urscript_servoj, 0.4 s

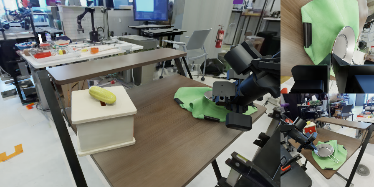R joints -5 115 49 10 22 -52, 406 -100 47, 48 -42 -77, 47 -62 63, 1. Camera 213 429 335, 69 -55 -46, -61 -79 3
servoj([-0.0821, 2.0078, 0.8579, 0.1723, 0.3880, -0.9027])
rq_move(253)

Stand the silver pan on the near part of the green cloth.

servoj([-0.0838, 2.0293, 0.8544, 0.1938, 0.3863, -0.9003])
rq_move(255)
